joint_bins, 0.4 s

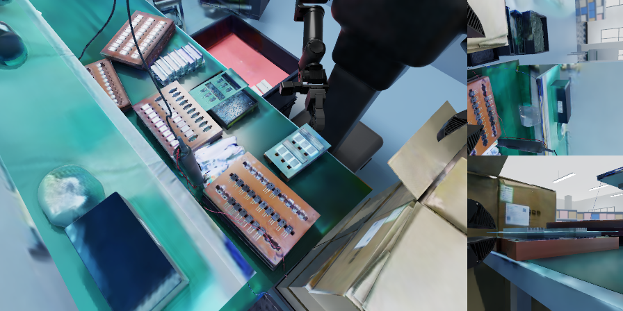R joints 32 -27 35 -120 -86 4 16, 249 44 29, 68 73 0, 0 0 -100, 9. L joints 33 48 79 -151 104 59 13, 371 328 355, 92 -27 -27, -28 -96 -1, 94. Camera 780 220 757, -30 -35 -89, -75 66 -1

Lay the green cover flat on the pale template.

134 122 125 123 127 127 131 29 128 128 128 128 128 128 128 255
